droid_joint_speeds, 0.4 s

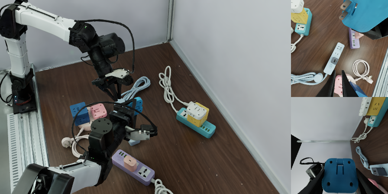R joints 50 106 54 50 7 90, 359 -5 211, 73 68 -3, -1 -3 -100, 65. L joints -34 102 85 -44 20 17, 334 107 164, 19 -55 -82, -85 -51 15, 17. Camera 185 -572 896, 24 64 -73, 94 -35 0

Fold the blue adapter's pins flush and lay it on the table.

[0.00, 0.00, -0.01, 0.00, -0.01, 0.01, 0.75, -0.16, -0.26, -0.43, 0.55, -0.34, 0.39, 0.76]
